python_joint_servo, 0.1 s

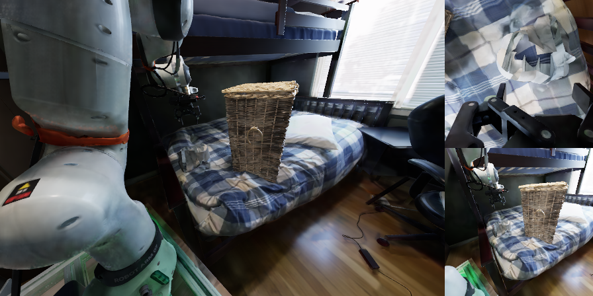R joints -21 23 64 -110 -26 122 9, 492 376 319, 5 4 -100, -71 70 -1, 88. Camera 24 -305 550, 65 60 -46, 64 -76 -9
arm.servo_j([-0.362, 0.402, 1.118, -1.914, -0.450, 2.134, 0.149])
arm.gripper.move(0.088)

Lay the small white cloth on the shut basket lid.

arm.servo_j([-0.276, 0.479, 1.015, -1.999, -0.534, 2.286, 0.195])
